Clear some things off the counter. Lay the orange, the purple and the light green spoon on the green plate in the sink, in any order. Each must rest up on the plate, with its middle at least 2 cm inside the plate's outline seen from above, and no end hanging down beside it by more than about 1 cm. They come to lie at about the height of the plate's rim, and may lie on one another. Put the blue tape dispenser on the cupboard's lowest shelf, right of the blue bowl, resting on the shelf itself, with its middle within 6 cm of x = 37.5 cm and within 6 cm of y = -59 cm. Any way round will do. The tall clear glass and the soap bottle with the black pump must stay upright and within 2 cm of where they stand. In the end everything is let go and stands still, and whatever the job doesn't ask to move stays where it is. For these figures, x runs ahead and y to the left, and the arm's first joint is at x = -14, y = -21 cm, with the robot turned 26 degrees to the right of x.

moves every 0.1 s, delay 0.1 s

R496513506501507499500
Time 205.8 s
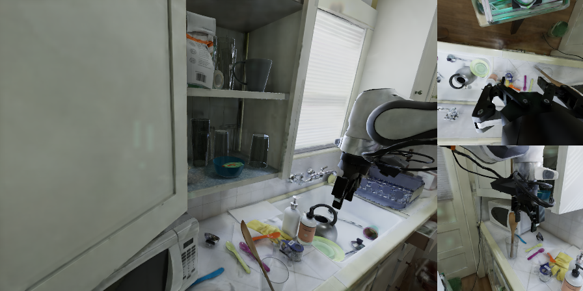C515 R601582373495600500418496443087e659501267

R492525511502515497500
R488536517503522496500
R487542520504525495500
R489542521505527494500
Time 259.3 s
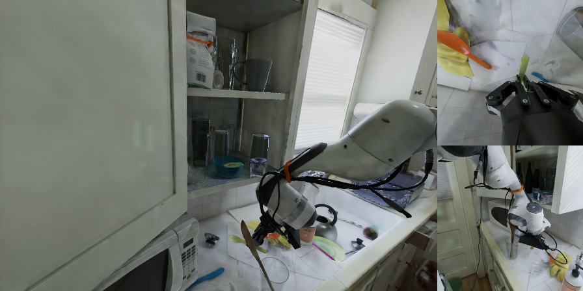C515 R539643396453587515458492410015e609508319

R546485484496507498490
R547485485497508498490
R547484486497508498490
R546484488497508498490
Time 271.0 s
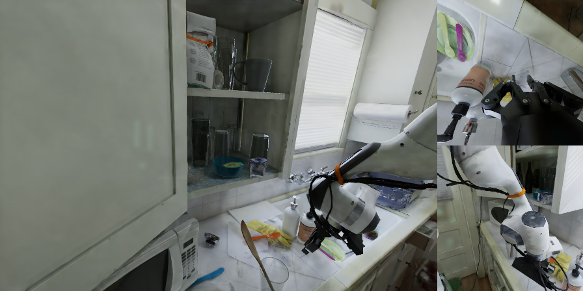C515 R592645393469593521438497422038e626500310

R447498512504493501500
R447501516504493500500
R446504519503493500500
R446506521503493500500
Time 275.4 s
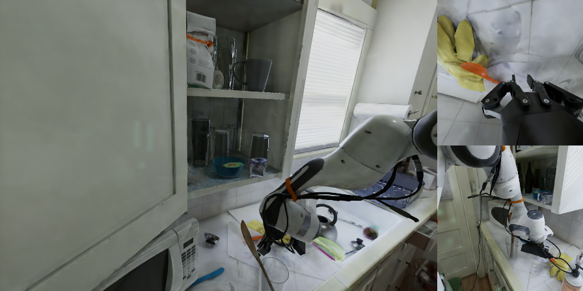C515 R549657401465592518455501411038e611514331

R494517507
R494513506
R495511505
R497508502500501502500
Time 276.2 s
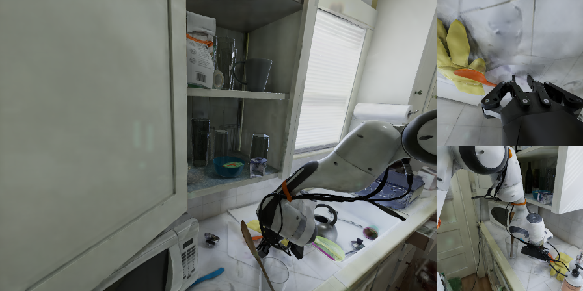C515 R549660402464591520452501412038e611517335

R508506490499507500500
R506506491499505500500
R504506494
R502495496
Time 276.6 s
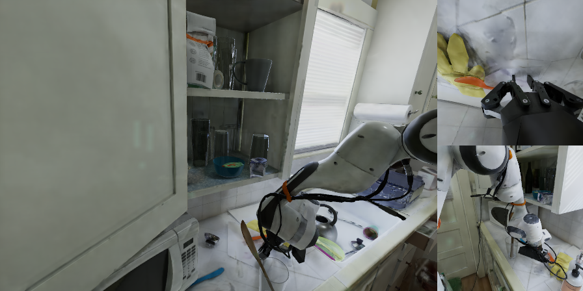C515 R550661400466591522447501415038e612516335

R502485497
R504471494503500500500
R505460489504499500500
R508455496506499500508
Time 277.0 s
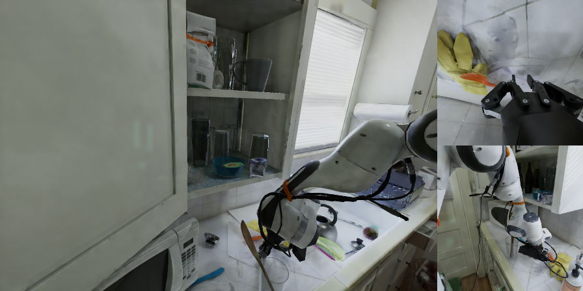C515 R551657401466591524447503415038e612515332

R512455506507499499508
R513464516506499499512
R512476520503499499506
R509487518501499500505
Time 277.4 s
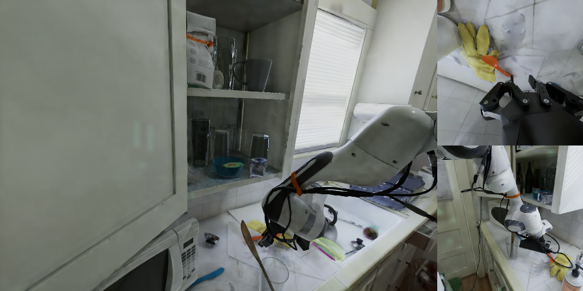C515 R553645405467589532449511415049e613509324

R505495511
R502498509499500501506
R499498510499499501506
R498497511499499501505
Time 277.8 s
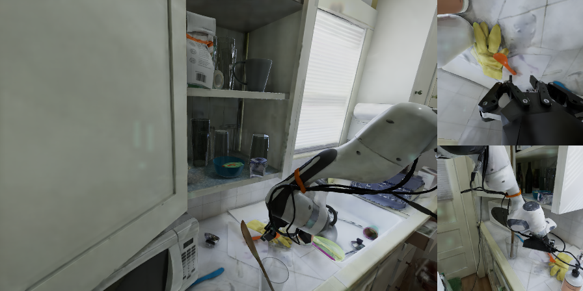C515 R556642409468588534449514415053e614508323

R498497512
R497497511
R496498510499500501500
R496498509
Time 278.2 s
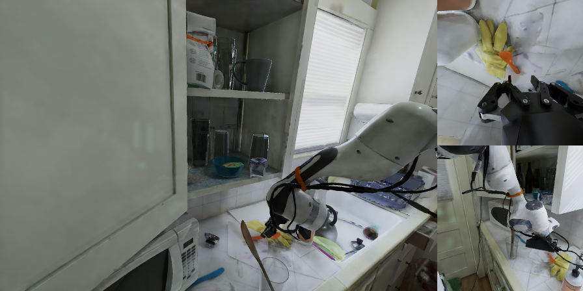C515 R557641413468588534450515415058e615508323

R496499508
R496501506
R495502503
R495502502
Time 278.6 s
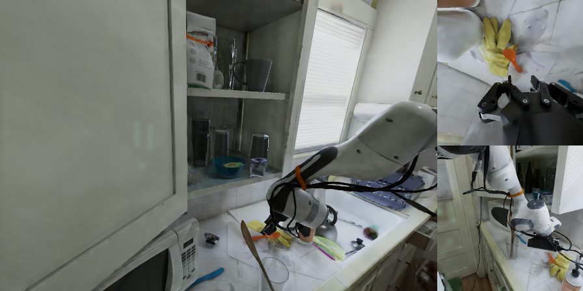C515 R557640415468588535450516415058e615508323

R495503501
R495503501
R495503501
R496503501
R497503502
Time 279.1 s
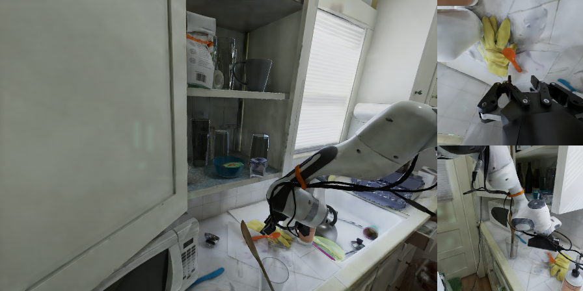C515 R557639415467588534450514415058e615508323

R498503501
R499503501
R499503501
hold
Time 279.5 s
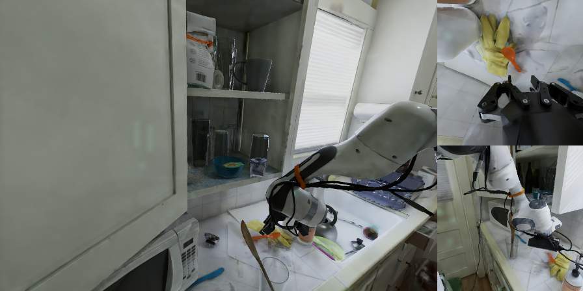C515 R556640415467588533450513415058e614508324

hold
hold
hold
hold
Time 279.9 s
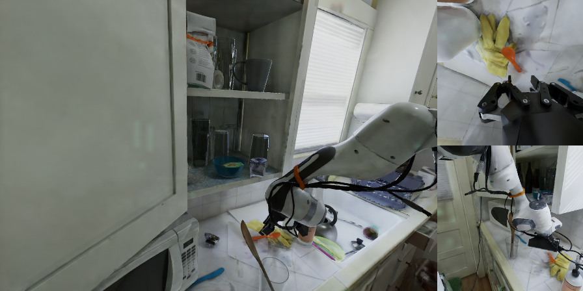C515 R556640415467588533450513414058e614508324

R495507490498498500493
R488514479495497501493
R482521470492496501487
R479525465490495501493
R480531469490496501490
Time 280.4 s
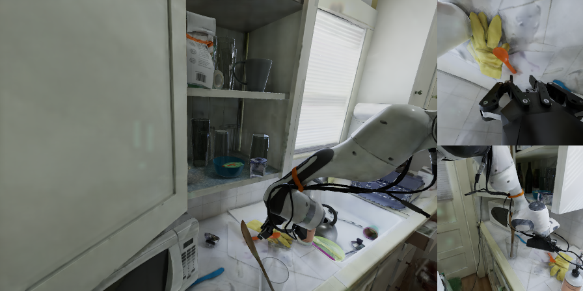C515 R552644410466590528453509412047e613509325

R481534474491497502500
R485537487494498502500
R488536497496499502500
R493527504
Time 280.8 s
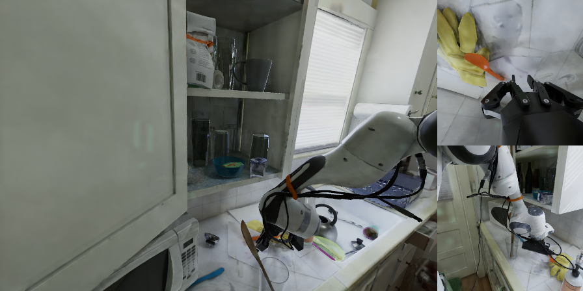C515 R547654402465592519455501411039e610513329

R497520508
R498514506
R498511505
R499511503
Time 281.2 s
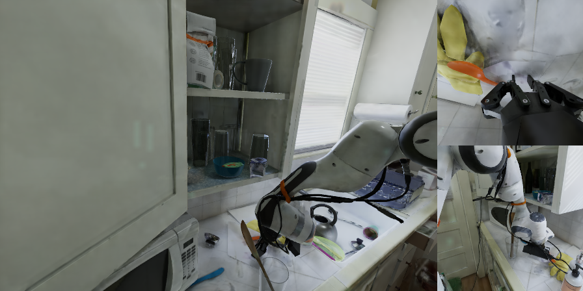C515 R546660403464592517455499411039e609517334

R499508502
R500505502
R503504499501502500500
R505504496501504500500
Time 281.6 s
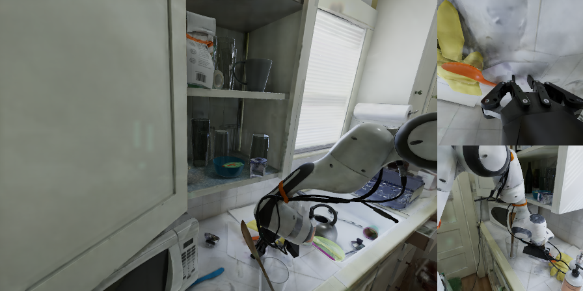C515 R546662403464591518455499411039e609518336

R507504493501505500500
R509504491501506500500
R510504490500504499500
R512504488500504499500
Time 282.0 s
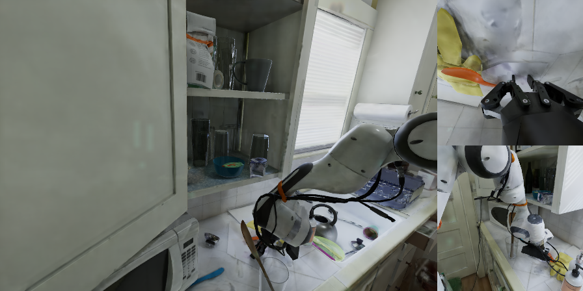C515 R546662403464591521449499414039e609519337

R514504486500504499500e508498502
R514504486500503498500
R512504488
R511504490e505498501
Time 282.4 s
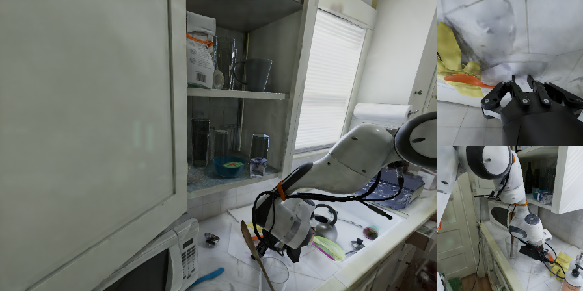C515 R547662402464591523445499417039e610519338

R510504490e505498501
R510504490
R510504490
R509504491
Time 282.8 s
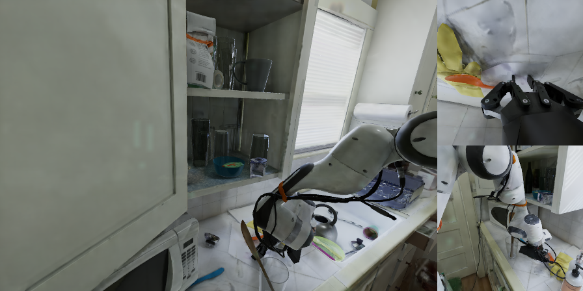C515 R547662402465591523445500416039e611519338

R508504492
R507504492
R507504492
R507504492
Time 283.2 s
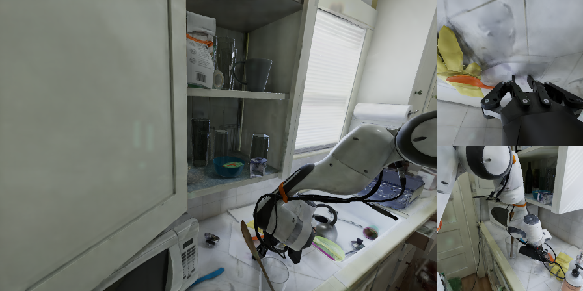C515 R547662402465591523445500416039e611519338

R507504493
R507504493
R507504493
R507504493
R507504493
R506504493
R506504493
R506504493
R506504493
R506504493
R507501492
R507498491
R507489492
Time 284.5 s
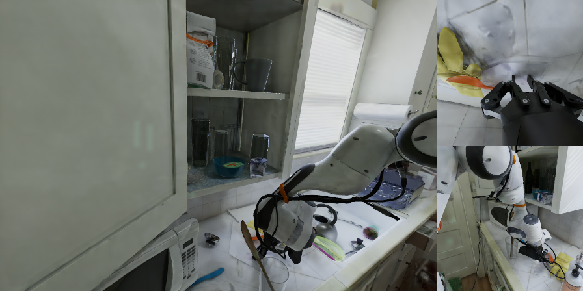C515 R548662401465591523445501416039e611519338

R506480494
R505467495502499499500
R502455497505498500500
R503446506507498500506
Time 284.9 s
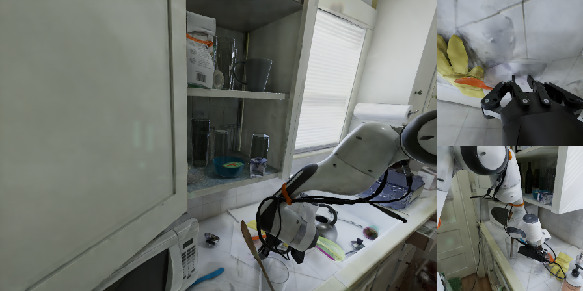C515 R550660400467591524445502416039e611516334

R506442515509497500506
R510450522508497500511
R510460522506498500506
R508470521503498501505
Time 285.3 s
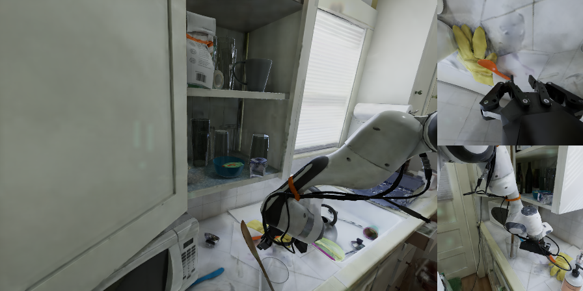C515 R553649405468590531447510416049e612511327

R503479514
R500482511501499501506
R498482512502499501506
R497481512502499502506
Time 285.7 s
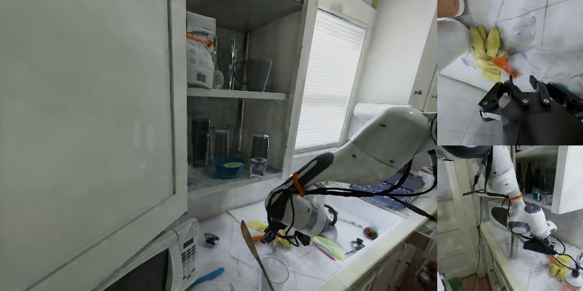C515 R557646409469589532448512416054e614509325

R495481512
R495480513502498502500
R495480515502498502500
R496480516502498502500
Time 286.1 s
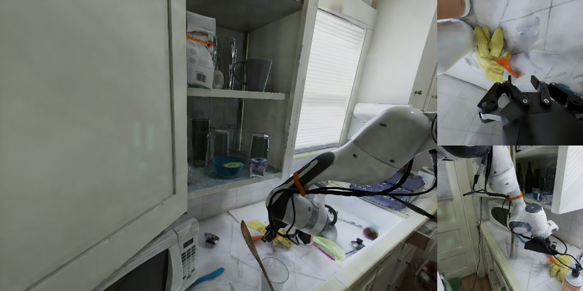C515 R558645411469589533447513416058e614509325

R495481514502498502500
R493482511501498502500
R492483509501498502500
R492484508
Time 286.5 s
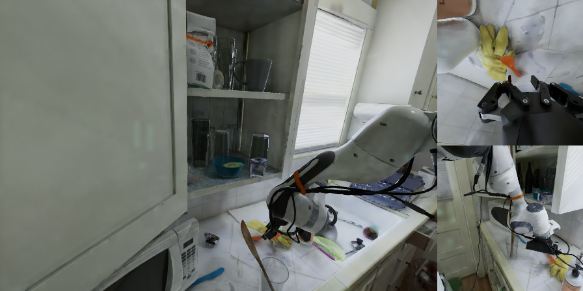C515 R559644413470589534448514416058e614509325

R491484507
R491484506
R492486505
R495490503
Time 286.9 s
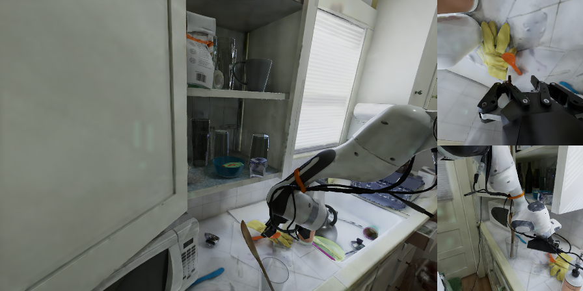C515 R558642414469589534448514416058e614509325

R497495501
R499500499
R500502499
R501503499
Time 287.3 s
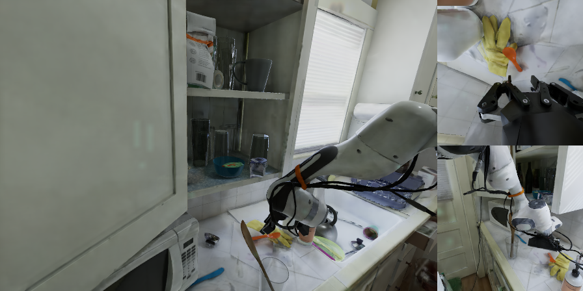C515 R557639415467588534449514415058e615508323

R501503500
R501503500
R501503500
R501503499
R501503499
R501503499
R501502500
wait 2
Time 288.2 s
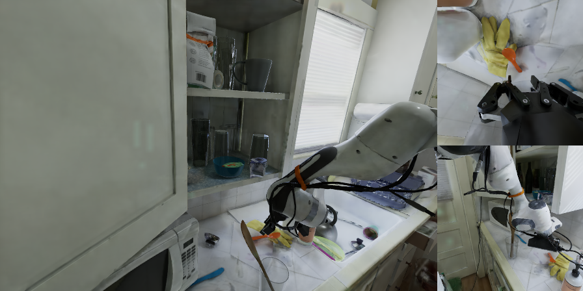C515 R557640415467588534449514415058e615508324

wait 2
R496513504500500500492
R492525508500500500492
R491525509501500500494
R489528513
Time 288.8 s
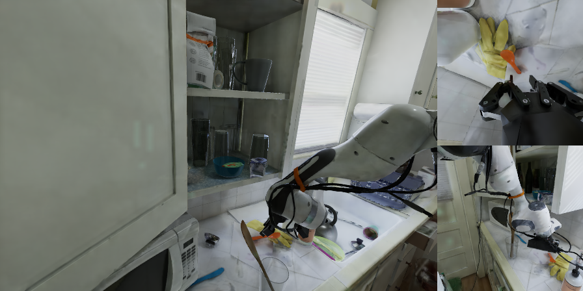C515 R556643414468589533449513415050e614509326

R488527516
R488526517
R491518515
R492516514
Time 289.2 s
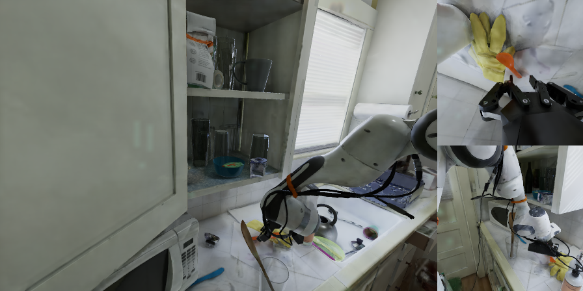C515 R554651416468589533448513415050e612514333

R493513513
R492511512
R493510512
R493510511
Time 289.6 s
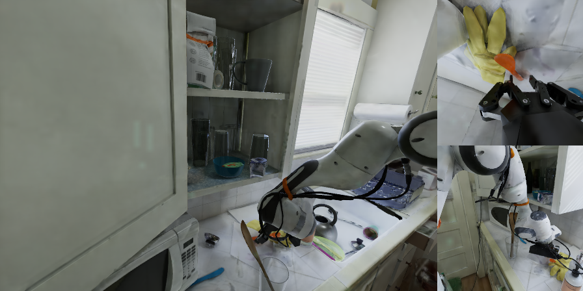C515 R553655418468589533448513415050e612518337

R495508510
R496508509
R497509508
R497507507
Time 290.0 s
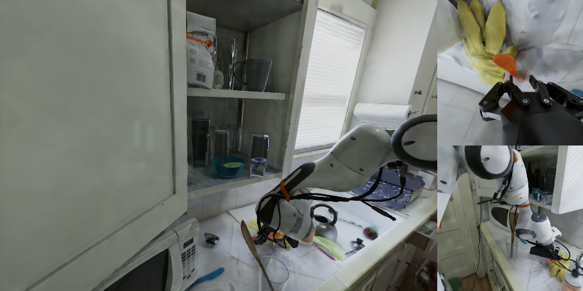C515 R552657419468589533448513416050e611520339

R498505507
R498503507
R498501506
R497500506
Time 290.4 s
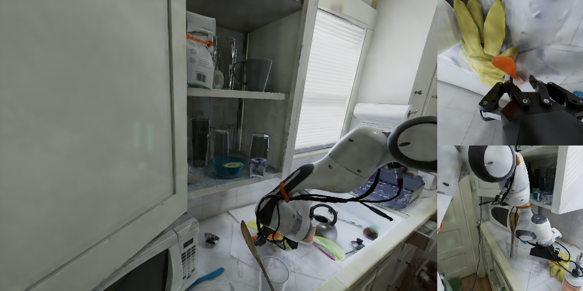C515 R552659419468589533448513416050e611521341

R498500506501499500460
R498500505501499500460
R499500503501499500460
R499501501500499500460
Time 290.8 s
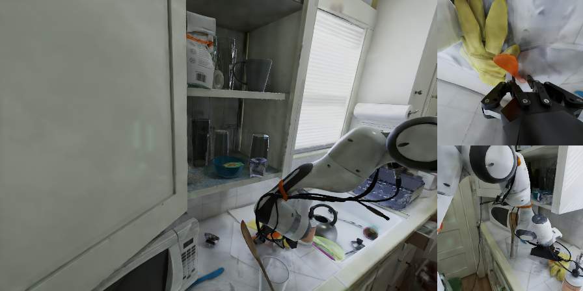C515 R552659420468588534448514416034e611522341

R499501500500500500469
R500500500500500500478
R500500499500500500485
R500499499500500500485
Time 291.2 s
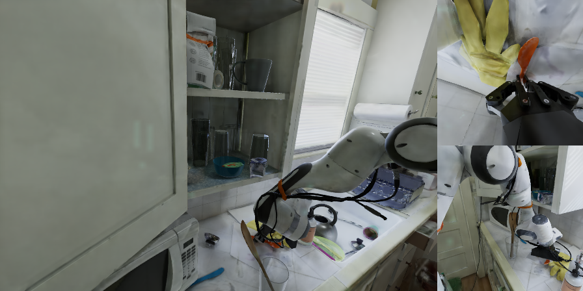C515 R551659421468588534449514415015e611522341

R500499499500500500485
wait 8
R503488496
R506476493
R514461486
R522449478499501500490
R532451471498502500490
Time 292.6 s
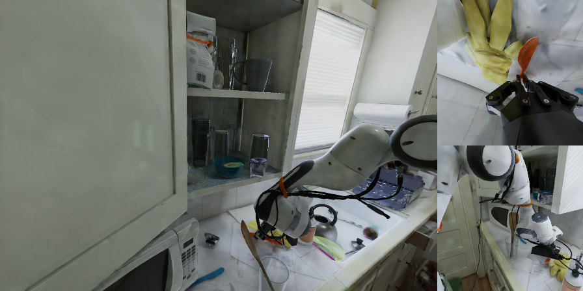C515 R552654421467587536448515416015e612519338

R540458467497504500490
R546470466496505501490
R550481466495505501490
R551487468496504501490
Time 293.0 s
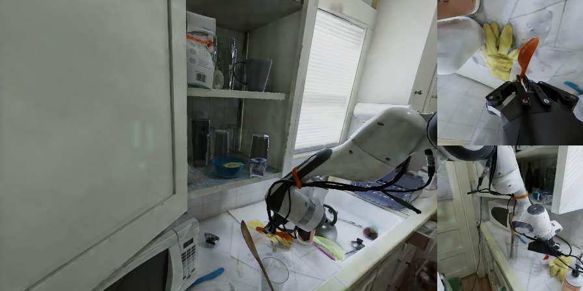C515 R561643416469587537445515418015e617510328

R550489471496504501490
R548489472497503501490
R546488472497503501490
R545487472498503501490
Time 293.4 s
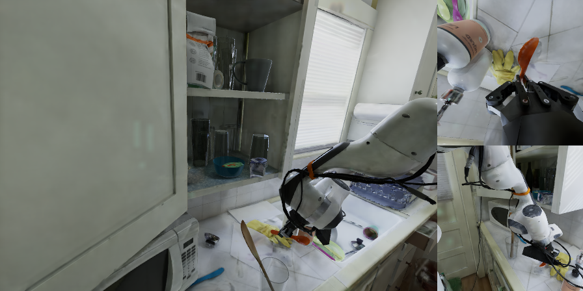C515 R574642410470588536440512421015e622505322

R545487473498503501490
R545486473498503502490
R545486474498504502490
R546487476498504502490
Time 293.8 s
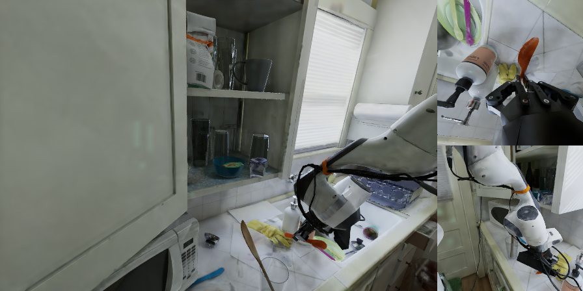C515 R589640403472589536436511424015e625501314

R547487479499505502490
R548488482499505503490
R548489485499505503490
R548491489498505503490
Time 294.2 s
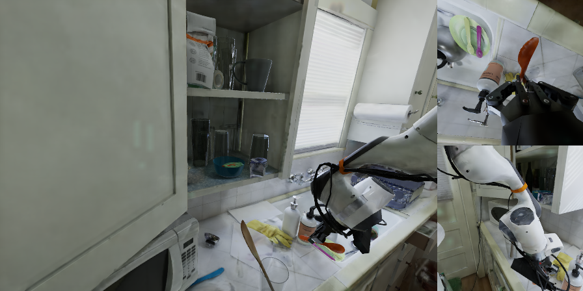C515 R603638399474590536431509428015e627498305

R548492493498506503490
R547495499498505503490
R546497503498505503490
R543500510498505503490
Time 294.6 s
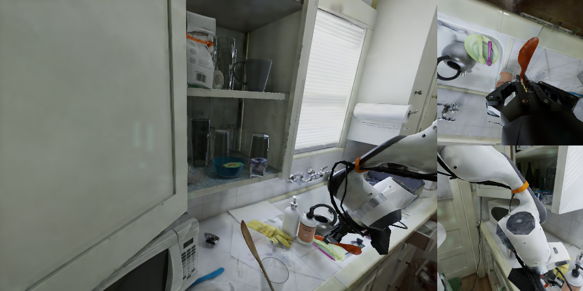C515 R618637398476590537426507434015e630497302

R541503515498505502490
R537506522498505502490
R533509530498505503490
R530513537497505503490
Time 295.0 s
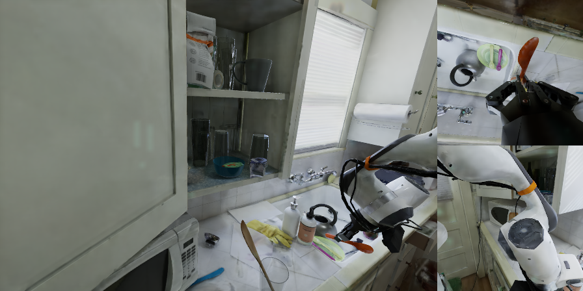C515 R631637401478590539421507439015e633498304

R528515541497505503490
R525518545497505503490
R522519546496506504490
R519520548496506504490
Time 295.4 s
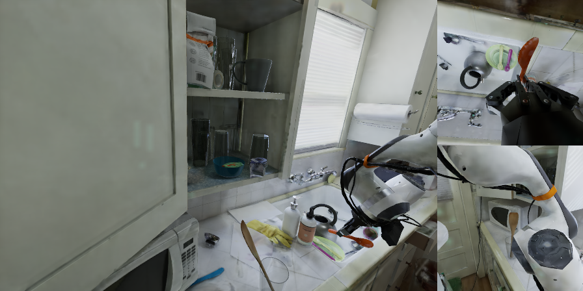C515 R639640411479590539419506442015e636500314

R518520549497506503490
R516521550497506503490
R516521550497506503490
R516524549497506503490
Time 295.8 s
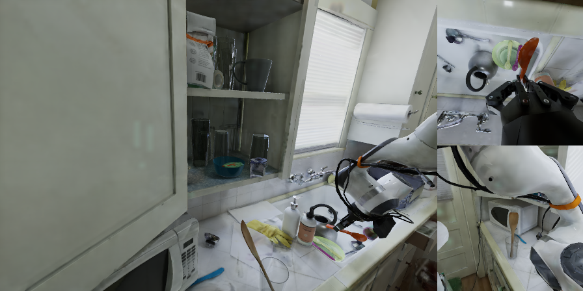C515 R644643422479590539416504446015e640504324

R515527548497505502490
R514532545497505502490
R512536542497505502490
R510542537497504502490
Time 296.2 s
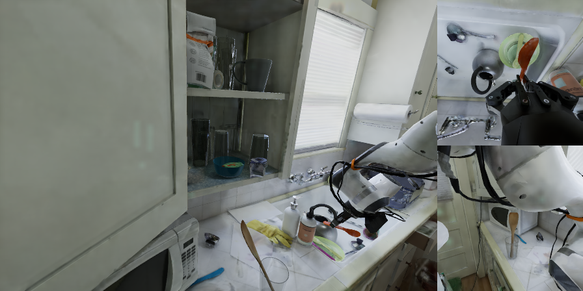C515 R649650436480590539414503450015e644512336

R509546534498504502490
R508550527498503501490
R508550522499503500490
R506540517
